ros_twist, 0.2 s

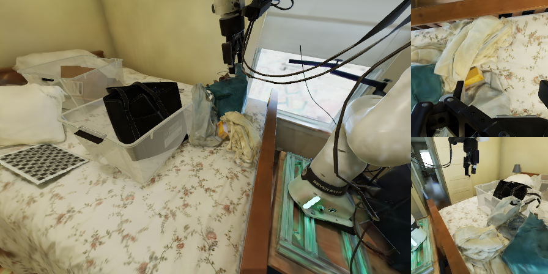R 408 -113 460, -25 -22 -94, 1 97 -23, 88. Camera 256 481 603, 31 -72 -62, -89 -44 6

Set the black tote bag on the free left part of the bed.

twist: {linear: {x: 0.066, y: 0.007, z: -0.004}, angular: {x: 0.05, y: -0.18, z: 0.00}}
gripper: {position: 0.082}
